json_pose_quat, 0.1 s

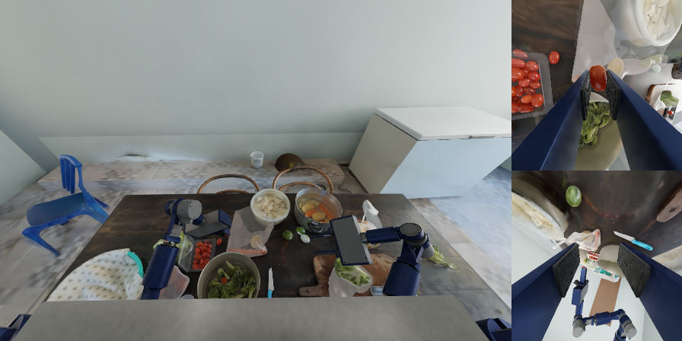R 426 -249 200, 20 70 -68, -94 -7 -35, 46. L 497 124 169, 22 -39 -90, 8 -91 41, 17. Base. Camera 115 -2 858, 76 -1 -65, -1 -100 0
{"right": {"position": [0.426, -0.249, 0.200], "rotation": [0.368, -0.714, 0.576, 0.155], "gripper": 0.046}, "left": {"position": [0.497, 0.124, 0.169], "rotation": [0.206, 0.971, 0.063, 0.100], "gripper": 0.017}, "base": [0.000, 0.000, 0.000]}

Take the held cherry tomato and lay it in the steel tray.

{"right": {"position": [0.455, -0.200, 0.204], "rotation": [0.419, -0.703, 0.546, 0.178]}, "left": {"position": [0.497, 0.070, 0.176], "rotation": [0.310, 0.942, 0.013, 0.129], "gripper": 0.016}}
